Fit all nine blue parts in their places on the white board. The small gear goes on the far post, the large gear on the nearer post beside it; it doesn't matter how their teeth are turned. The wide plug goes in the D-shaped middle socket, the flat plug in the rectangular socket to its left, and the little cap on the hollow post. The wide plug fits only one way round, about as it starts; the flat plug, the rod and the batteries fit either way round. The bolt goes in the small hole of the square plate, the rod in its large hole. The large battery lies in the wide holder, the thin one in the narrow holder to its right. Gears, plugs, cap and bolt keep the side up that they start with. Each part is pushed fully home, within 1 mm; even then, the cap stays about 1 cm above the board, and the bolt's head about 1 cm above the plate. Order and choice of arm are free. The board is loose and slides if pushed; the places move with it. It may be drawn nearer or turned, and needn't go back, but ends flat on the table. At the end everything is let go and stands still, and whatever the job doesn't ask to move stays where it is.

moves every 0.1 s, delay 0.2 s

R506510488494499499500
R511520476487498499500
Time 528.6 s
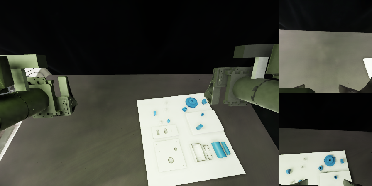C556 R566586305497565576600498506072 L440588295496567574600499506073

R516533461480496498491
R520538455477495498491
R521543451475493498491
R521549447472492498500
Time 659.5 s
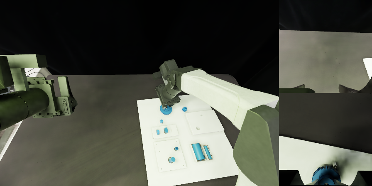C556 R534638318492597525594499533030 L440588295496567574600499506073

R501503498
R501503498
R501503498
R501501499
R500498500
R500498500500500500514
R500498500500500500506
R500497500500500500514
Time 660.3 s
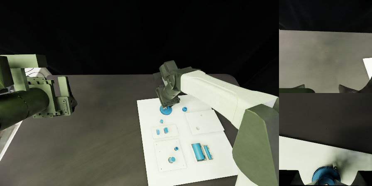C556 R534639318493597525594499533030 L440588295496567574600499506073

R500496500500500500506
R500492501500500500505
R500489501
R499482502
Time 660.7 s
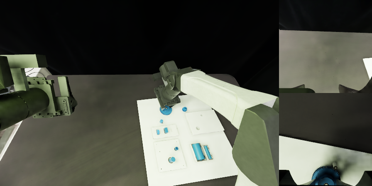C556 R534639317493597524594499533043 L440588295496567574600499506073

R498475506
R497465509504500501500
R496458513506500502500
R503455511506502502500
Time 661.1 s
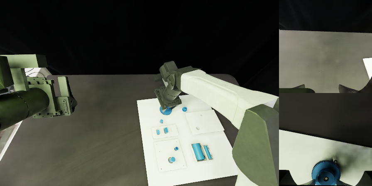C556 R535638315494598519594499533043 L440588295496567574600499506073

R511453510506504502500
R528461506507508502495
R545466505509513503495
R553470501508515502493
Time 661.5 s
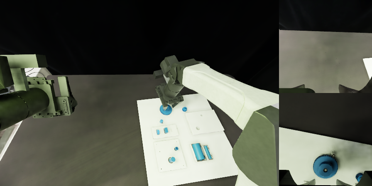C556 R537632314496598517595499532043 L440588295496567574600499506073

R551476498506514502500
R537481498506510502500
R527483499506508501500
R513481501506504501500
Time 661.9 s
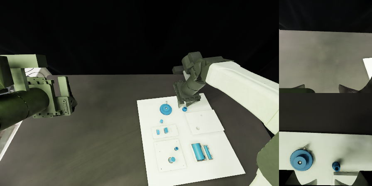C556 R554628314498598520599499516036 L440588295496567574600499506073

R505480504506501501500
R501480504506500501500
R501480504506500501500
R501480504506500501500
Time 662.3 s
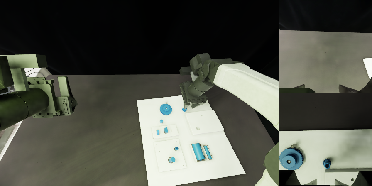C556 R558629313499598519599499511036 L440588295496567574600499506073

R501480505506500501500
R501482504506500501500
R501488503504500501500
R500495502
hold
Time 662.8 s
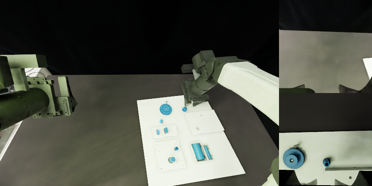C556 R559625314499597524599499511036 L440588295496567574600499506073

hold
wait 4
R500510504
R499520507
R500521503
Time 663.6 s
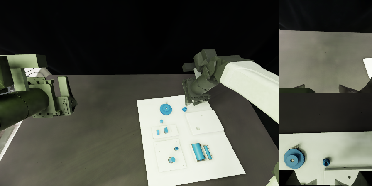C556 R559624314498597526599499511036 L440588295496567574600499506073

R500529497494500500500
R500535495493500500500
R501536495493500500500
R501530492493500500500
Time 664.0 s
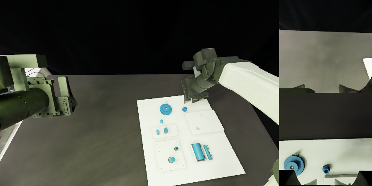C556 R558625318498595531599499511036 L440588295496567574600499506073

R501526493494500500500
R500525495495500500500
R500526494494500499500
R501528492493500499500
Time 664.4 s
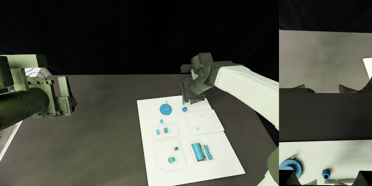C556 R558630319498595530599499510036 L440588295496567574600499506073

R501528492493500499500
R501527493494500499500
R501524493494500499500
R501521491494500499500
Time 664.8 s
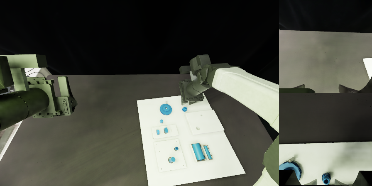C556 R558633320498595530599499510036 L440588295496567574600499506073

R501519491494500499500
R501518491494500499500
R501518491494500500500
R501518491494500500500
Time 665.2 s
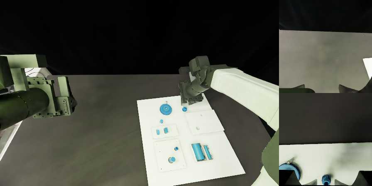C556 R558634320498595530599499510036 L440588295496567574600499506073

R501515492495500499500
R500509495497500500500
R500502499
hold
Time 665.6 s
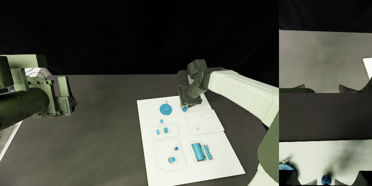C556 R558638318498597525599499511036 L440588295496567574600499506073

hold
R500499500500500500464
R500499500500500500464
R500500500500500500480
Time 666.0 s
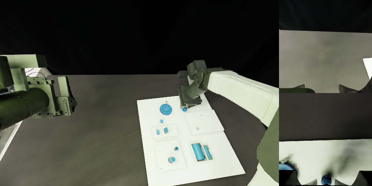C556 R558639318498597525599499511028 L440588295496567574600499506073

R500500500500500500488
R500500500500500500488
R501500500500500500488
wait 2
R501496500
R500493500
R500486501
R500480501
R500471506
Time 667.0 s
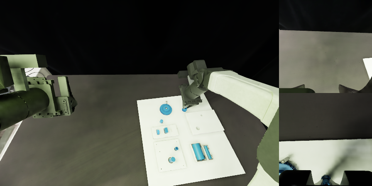C556 R559639317498597524599500511013 L440588295496567574600499506073

R499464511505500500490
R490462516507497500490
R480461521509495501490
R469468525510492501490
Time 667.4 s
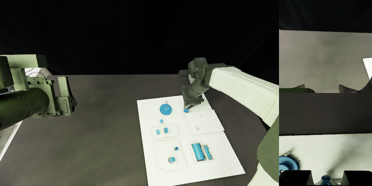C556 R559635316498598520599500511013 L440588295496567574600499506073

R458478526509489501490
R459488522507489501490
R464498516505490501490
R470501514504492501490
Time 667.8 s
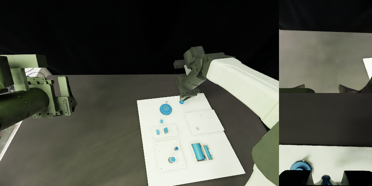C556 R550627323495596528598500518013 L440588295496567574600499506073

R473498516505493501490
R475496516506494501490
R481494513505496501490
R485496509504497501490
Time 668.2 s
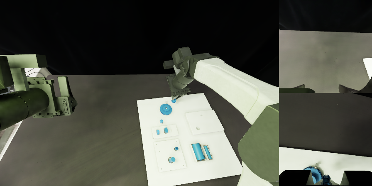C556 R542629325493596529597499525013 L440588295496567574600499506073

R488499507503498501490
R488501506503499501490
R487504504
R488504502
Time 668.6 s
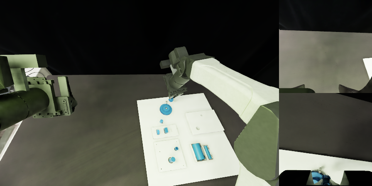C556 R540629327492595531596499527013 L440588295496567574600499506073

R489507500
R491509498
R492509497
R493508496
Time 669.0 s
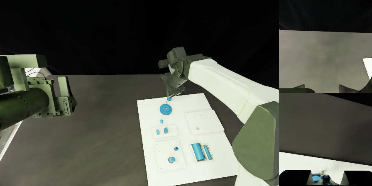C556 R538630329491594533596499528012 L440588295496567574600499506073

R493505497
R493504498
R494503498
R497502499
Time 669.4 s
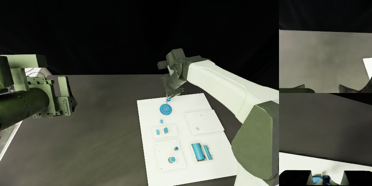C556 R537631328491594533596499529012 L440588295496567574600499506073

hold
hold
hold
R500501500
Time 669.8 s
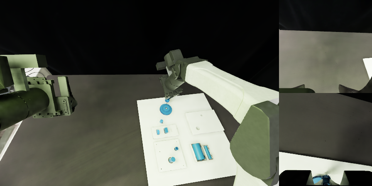C556 R536632328491594532596500528012 L440588295496567574600499506073

R500503499
R500504499499499499490
R500504498
R500504499
R500503499499499499490
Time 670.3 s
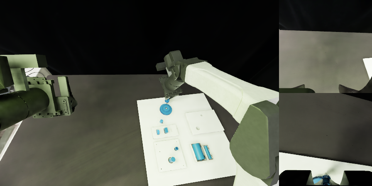C556 R536633327491594532596500528012 L440588295496567574600499506073

R500504499
R500504499
R500504499499499499490
R500504499
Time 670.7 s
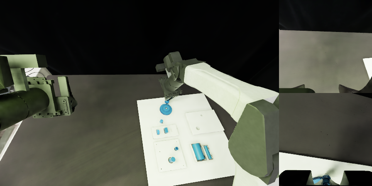C556 R536634327491595531596500528012 L440588295496567574600499506073

R500504499
R500504499
R500503499
R500502499
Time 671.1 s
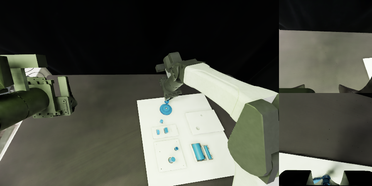C556 R536635327491595531596500528012 L440588295496567574600499506073

R500501499
R501501499
R501501499
R500501500
R500501501
R500502502
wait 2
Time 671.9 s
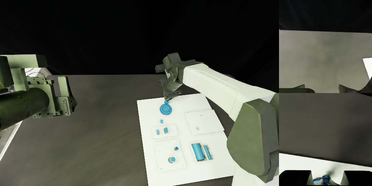C556 R536636327492595530596499528012 L440588295496567574600499506073

R500497501
R500497501
R500497501
R500497502
R500497502
R500497502
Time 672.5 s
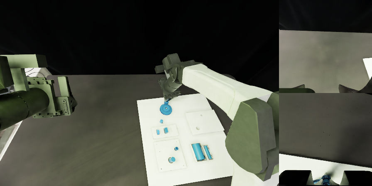C556 R536637327492595530596499529012 L440588295496567574600499506073

R500497502
R500497502
R500498501
R500498501
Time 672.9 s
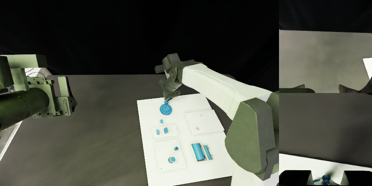C556 R536637327492595529596499529012 L440588295496567574600499506073

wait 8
R500502501498500500490
R500505501495500499490
R500507501494500498490
R500512501496500499490
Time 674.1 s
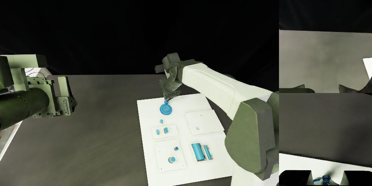C556 R536636327492596529596499529012 L440588295496567574600499506073

R500514500
R500511500
R500511500
R500511499
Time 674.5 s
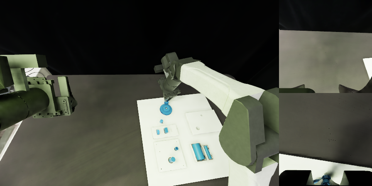C556 R536637328493596525596499529012 L440588295496567574600499506073

R501511499
R501510498
R501510498
R501510498
R501508498
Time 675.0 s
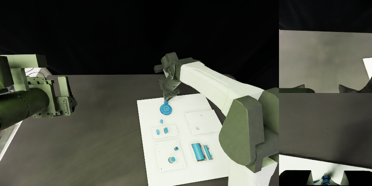C556 R536638328493596526596499529012 L440588295496567574600499506073

R501505498
R501504498
R501504498
R500501499
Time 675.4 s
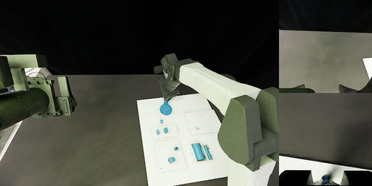C556 R536639328493597525596499529012 L440588295496567574600499506073

R500499499
R500498500499500500514
R500498500499500500506
R500497500499500500516
R500494500500500500505
R499488501501500500507
R499485501
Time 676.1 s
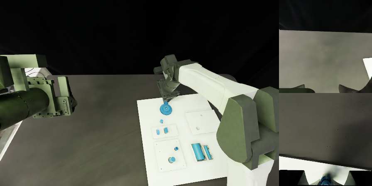C556 R536640328494597524596499529026 L440588295496567574600499506073

R499478502
R499471504
R498462507503500501500
R497457508504500501500
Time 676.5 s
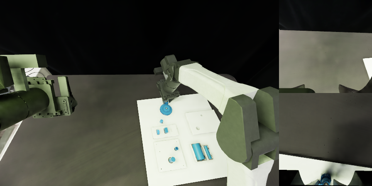C556 R536640326494597522596499529030 L440588295496567574600499506073

R499447509505501502500
R501442506505500502500
R511436497513503503509
R520433489521505504509
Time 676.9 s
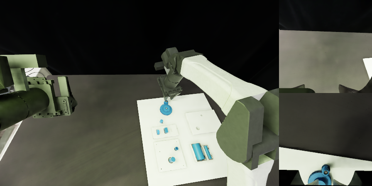C556 R536630325495598519596499529030 L440588295496567574600499506073

R533428475526508504517
R543423471529510504510
R546428468529511504517
R545436465527511504509
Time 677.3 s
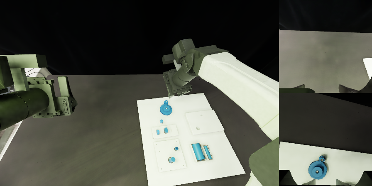C556 R542615321492593537597498525047 L440588295496567574600499506073

R542445464524510503516
R540448465523509503508
R532455472520507502510
R524462477517505502500
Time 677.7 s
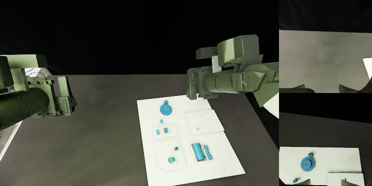C556 R557598311494578563599498513067 L440588295496567574600499506073

R512476486510502502500
R505486490505500501500
R500490494503499501500
R499490495503499501500
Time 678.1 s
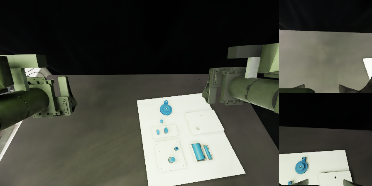C556 R565589306498567574600497505072 L440588295496567574600499506073

R499489495503499501500
R499489495503499501500
R499490496503499501500
R500492497
